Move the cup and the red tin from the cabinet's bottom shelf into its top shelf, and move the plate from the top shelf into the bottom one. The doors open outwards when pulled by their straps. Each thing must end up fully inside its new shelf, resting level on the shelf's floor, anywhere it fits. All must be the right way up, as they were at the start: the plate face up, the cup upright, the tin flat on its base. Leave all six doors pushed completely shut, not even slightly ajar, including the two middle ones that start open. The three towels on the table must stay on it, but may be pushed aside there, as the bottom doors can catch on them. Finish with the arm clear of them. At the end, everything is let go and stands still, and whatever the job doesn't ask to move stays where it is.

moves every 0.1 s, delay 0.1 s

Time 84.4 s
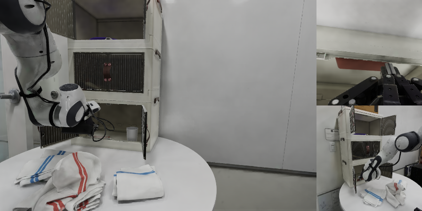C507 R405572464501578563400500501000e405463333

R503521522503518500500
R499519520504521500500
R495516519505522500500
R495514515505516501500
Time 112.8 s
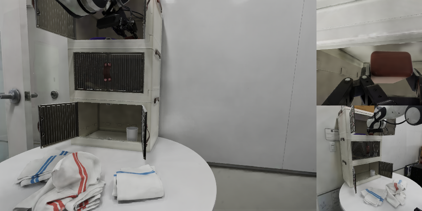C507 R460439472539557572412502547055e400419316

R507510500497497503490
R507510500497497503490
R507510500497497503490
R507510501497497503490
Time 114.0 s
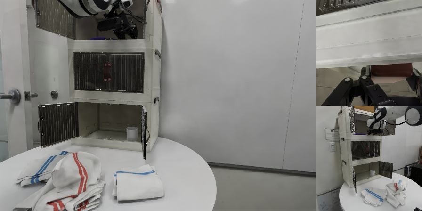C507 R461444472535563569411500545055e402420317

hold
R498500501
R496500501
R497500500
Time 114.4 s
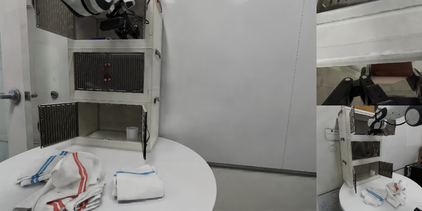C507 R462444472534563570410500544055e403420317

hold
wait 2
R501508499
R501515499
R501514499
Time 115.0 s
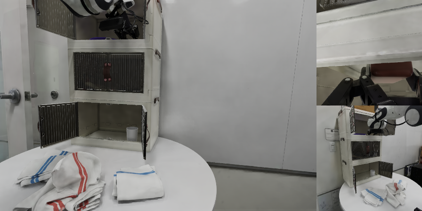C507 R461445472534563570410500544055e403420317

R501511499
R501505498
R500504498
R500504498501500500514
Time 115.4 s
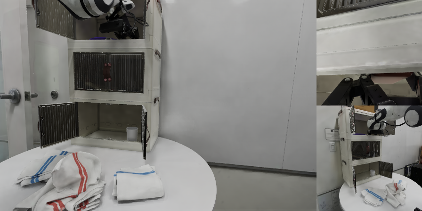C507 R461446473534563569410500544056e403421317

R501504498501500500513
R500504498501500500513
R500503498501500500506
R493485488502500499500
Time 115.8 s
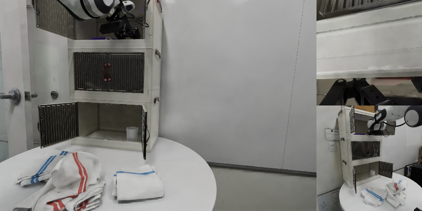C507 R462448473535563569411500545069e402420317

R488468478504500498500
R480454462502495499484
R475448448499490500484
R471449436495483502466
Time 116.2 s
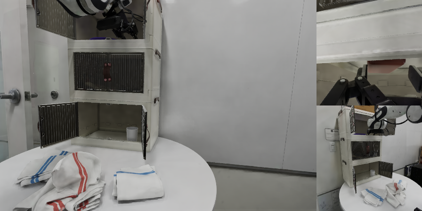C507 R457437468534558574409501542055e401414310

R470452429492479503476
R477470442492483504478
R483487459493489503486
R489500475495494502500
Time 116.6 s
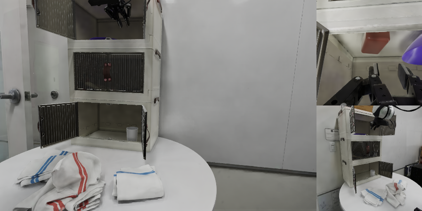C507 R451423454521561576404499527030e402401296

R493508487496497500500
R496509493496499500500
R498505494497500499500
R500500495
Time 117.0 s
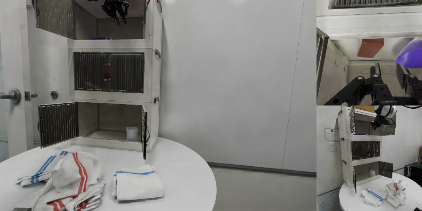C507 R449426452519563575403500524030e403399292

R501497495
R501497496
R501498498
hold
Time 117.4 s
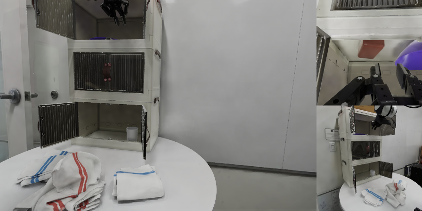C507 R450425450519564575403501524030e404398291

hold
hold
hold
hold
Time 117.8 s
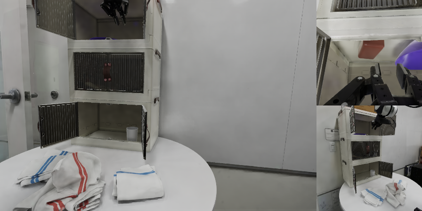C507 R449425450519564574403500525030e404398291

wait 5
R500501502500500502500e501502503
R497503505499502506500e503503505
R492505508499505513500e507505509
R488506513499508521500e512507513
R487504516498511528500e517510517
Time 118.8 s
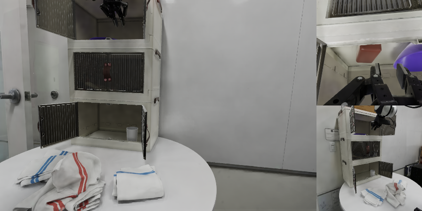C507 R447428451515567573405491528030e405399292

R487501517498513533500e521512519
R488496517497515537500e525513520
R490491516497515538500e527514519
R492485513498514537500e528513518
